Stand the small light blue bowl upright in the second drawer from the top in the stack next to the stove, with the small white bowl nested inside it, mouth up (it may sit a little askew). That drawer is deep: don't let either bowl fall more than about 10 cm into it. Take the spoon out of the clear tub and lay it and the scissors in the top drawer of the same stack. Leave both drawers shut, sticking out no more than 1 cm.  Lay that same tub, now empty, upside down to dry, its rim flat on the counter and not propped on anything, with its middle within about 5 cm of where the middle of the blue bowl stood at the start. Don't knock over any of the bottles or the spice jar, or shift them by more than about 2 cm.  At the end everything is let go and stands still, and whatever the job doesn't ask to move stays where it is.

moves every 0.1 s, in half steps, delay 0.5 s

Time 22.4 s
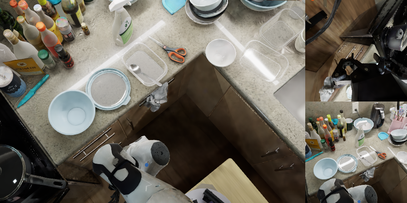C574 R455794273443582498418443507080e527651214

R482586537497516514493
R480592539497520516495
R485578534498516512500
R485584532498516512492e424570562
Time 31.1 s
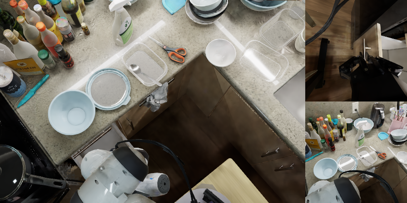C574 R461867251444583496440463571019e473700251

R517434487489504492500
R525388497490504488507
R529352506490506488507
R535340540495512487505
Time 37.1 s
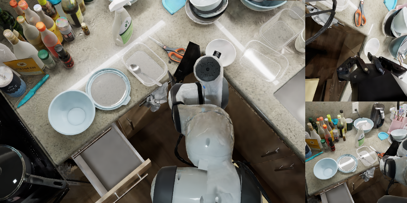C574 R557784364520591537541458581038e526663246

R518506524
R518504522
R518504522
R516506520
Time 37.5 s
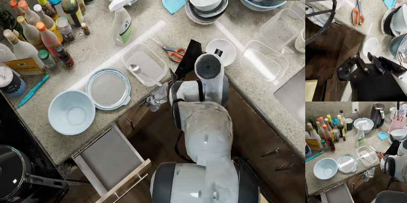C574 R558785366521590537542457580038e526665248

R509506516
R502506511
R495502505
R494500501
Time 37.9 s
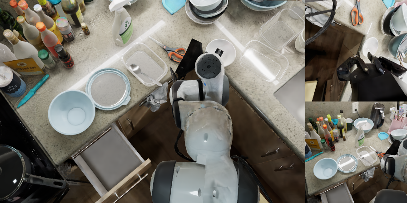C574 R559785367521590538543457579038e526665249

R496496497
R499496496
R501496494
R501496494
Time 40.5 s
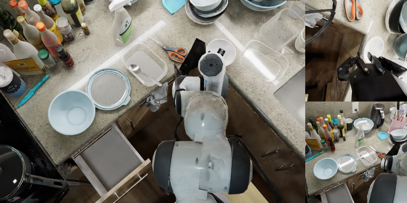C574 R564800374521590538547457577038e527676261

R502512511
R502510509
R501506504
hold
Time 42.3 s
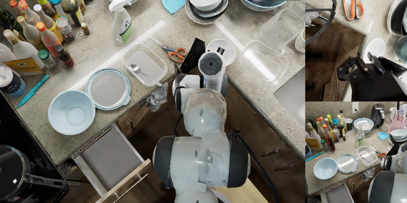C574 R565804377522590538544456578038e527680264

R498498498498500500495
R498498498
R498498498
R499498496
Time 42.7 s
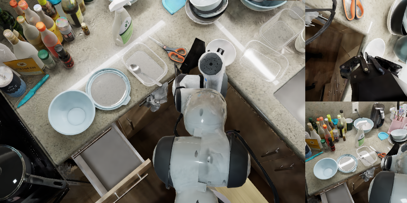C574 R565804377522590538544456578010e527680264

hold
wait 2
R501468496
R497440493
R484396487
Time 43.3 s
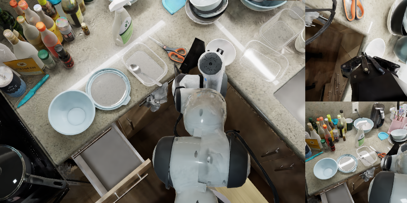C574 R564804377521590538544456578005e527680264

R471364480502496500496
R448378465502490502496
R431404449502486502496
R420434439502482502496
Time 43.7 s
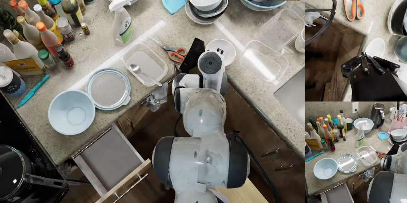C574 R564803377522590537544457579005e527679263

R441466449500486502496e506456440
R441478449500484500496e509462447
R440480451500482500496
R430478451502480500496
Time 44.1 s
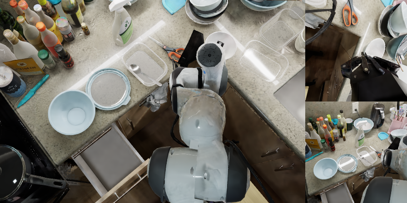C574 R560786377522590538542456580004e524671256

R438478461504484501496
R432476462506482501496
R428474461506482501496
R419472457506478501496
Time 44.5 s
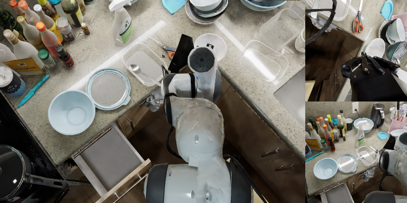C574 R550781370517591538535458584004e523664247

R435474467506482501496
R431474466508482502496
R431472466508480502496
R422472462508476500496
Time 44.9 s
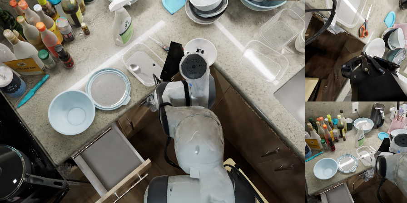C574 R540779364514591538528460587004e523661241

R436474471508480502496
R431474470508480502496
R429476469508478502496
R419476467508476502496
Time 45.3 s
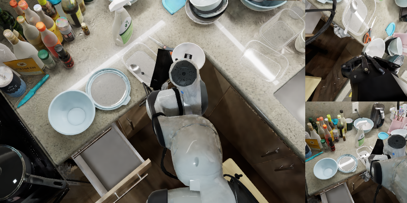C574 R529777358510592538520460590004e523658236

R434478474508480502496
R431478476508478502496
R427478475508476500496
R418478473506474499496
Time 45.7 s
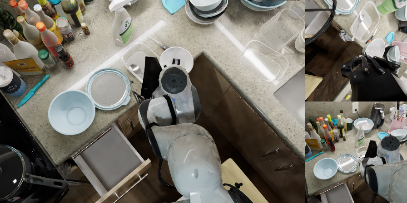C574 R519775352506592539512461591004e524656230

R433480480508480502496
R429482480506478501496
R427482479506476501496
R417484475506474501496
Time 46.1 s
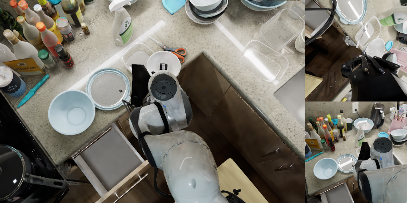C574 R508774347501592539502461592004e524654226

R432484482505480503496
R426486481504480503496
R424486481504478503496
R413486478504474503496
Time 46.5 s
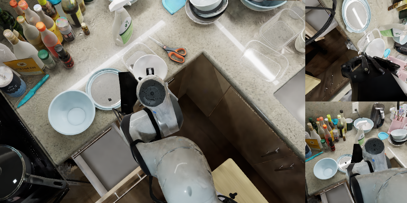C574 R497773343498592539491461592004e523654224

R430486484503480505496
R426486483503478505496
R424486483504478503496
R414486481504474503496
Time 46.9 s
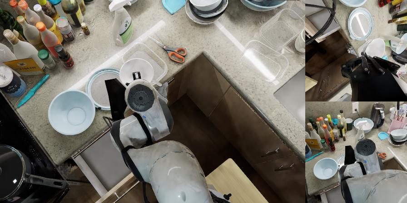C574 R486773339493592538481461590004e522653222

R429486488504480503496
R425486487502482502496
R423488487502482502496
R412490480502480502496
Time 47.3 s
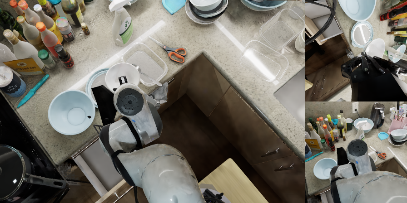C574 R474773335488592536470462587004e520653222

R427490487502484502496
R425494485502486500496
R424498483502486500496
R415500477502486500496
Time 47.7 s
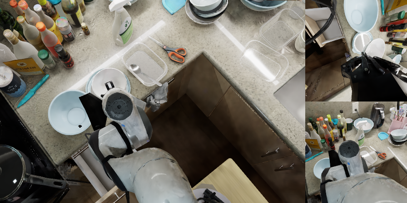C574 R464773330484593534460462584004e519653221

R429500486502490500496
R428504483502492500496
R432504484502494500496
R432504484502494500496
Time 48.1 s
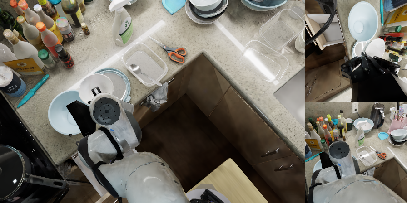C574 R453772325481593532453463580004e517653220

R433504487
R448502496
R455502501504500503496
R462502505
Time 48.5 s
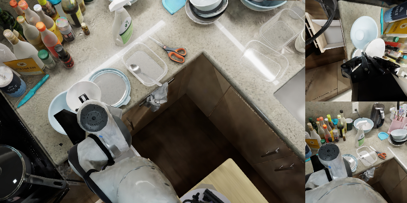C574 R443773318479593530447463576004e516654220

R464500505504500503496
R464500507
R464500507
R465500509504502503496
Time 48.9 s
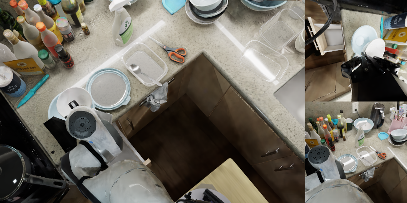C574 R436773313478593529443464574004e514654220

R465500509
R467500510
R471498513
R477498514
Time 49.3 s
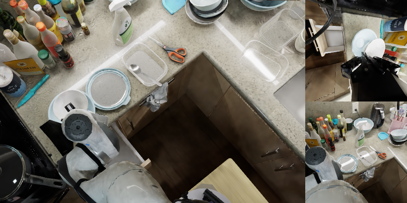C574 R433774311477593528442464573004e513654220

R480498516
R482498517
R482498519
R482498519
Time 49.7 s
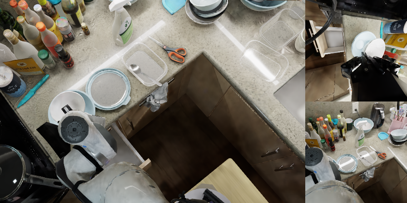C574 R430774310477593528441464572004e512654220

R484500517
R487500512
R494502509
R497500505
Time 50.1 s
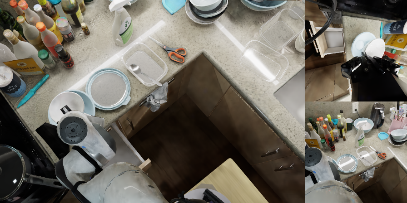C574 R430774310477593528441464572004e512654220

R501498504
R502498502
R504498501
R504498499
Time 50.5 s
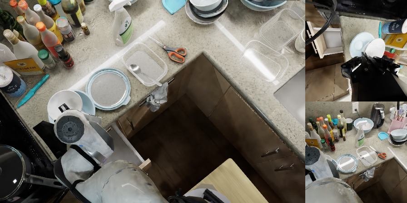C574 R428774311477593529443463573004e511655221

R504500499
R503500496
R503500496
R503500496
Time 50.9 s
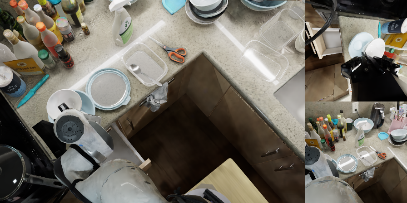C574 R427774312477593529443463573004e510655222

R503500496
R503500496
R505526497
R504552499
R504578501
R501588504
R499586506
R498560508
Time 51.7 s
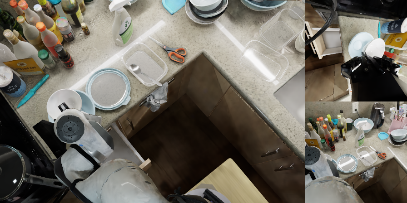C574 R427774312477593530443462573004e510655222

R498546510
R498536512
R498532512
R498528512
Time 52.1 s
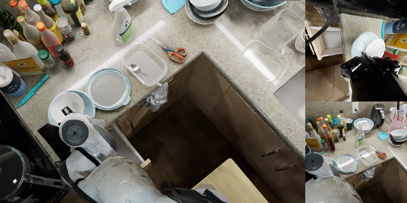C574 R428783311476593530442462572004e507657225

R498526510
R496524509
R496522509
R496522509
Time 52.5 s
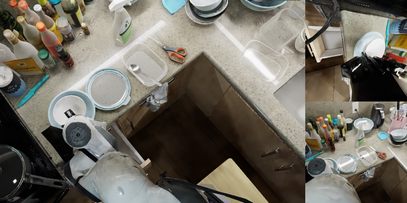C574 R428791311476593529442462573004e504660230

R496522509
R494520509
R494514509
R494508509
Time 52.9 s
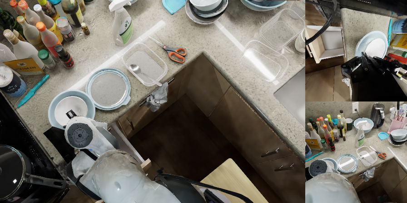C574 R428794311476593529443462573004e502661232

R492504509500500498514
R492502511500500498512
R492502509500500498511
R497506505
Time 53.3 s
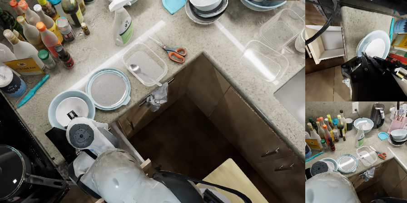C574 R429797311476593529443462573004e501662233

R500510502
R500512500
R502508500
R502504500
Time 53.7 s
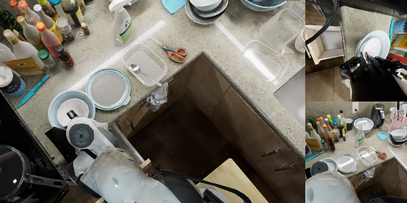C574 R428797312476592530443462572016e501663233

hold
hold
R502498498
R502498498
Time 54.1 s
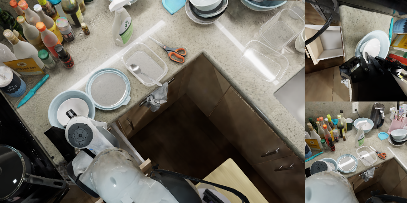C574 R428797312476592530442462572017e500663233

R503498496
R502498498
R502498498
R502498498
